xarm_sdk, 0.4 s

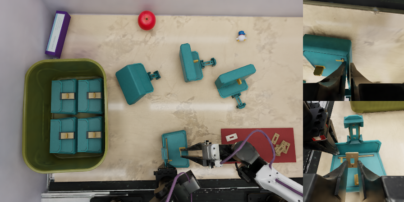R 206 55 110, -3 98 -18, 100 2 -6, 20. L 152 117 64, 7 -8 -99, -7 99 -9, 3. Camera 307 199 870, 12 -4 -99, -1 -100 4
right.set_servo_cartesian([205.9, 54.8, 110.3, -160.9, -79.3, 72.6])
right.set_gripper_position(194)
left.set_servo_cartesian([152.4, 117.0, 64.1, -175.1, 3.9, -175.5])
left.set_gripper_position(28)

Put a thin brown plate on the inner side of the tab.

right.set_servo_cartesian([212.9, 79.7, 127.5, -174.0, -82.9, 87.2])
right.set_gripper_position(0)
left.set_servo_cartesian([152.6, 116.9, 64.1, -175.1, 3.9, -175.5])
left.set_gripper_position(0)
